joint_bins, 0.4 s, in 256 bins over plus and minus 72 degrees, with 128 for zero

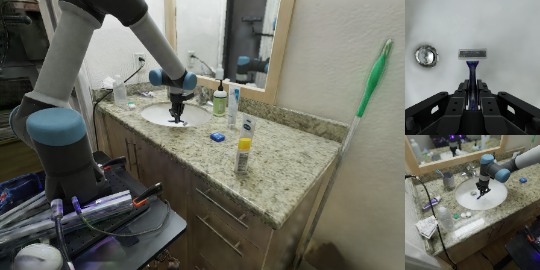R joints -172 -58 104 -136 -90 80, 574 215 -45, 0 1 -100, -95 -31 0, 12. Camera -92 -575 375, 66 60 -45, 68 -73 3

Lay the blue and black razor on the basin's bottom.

128 139 127 118 128 128 0
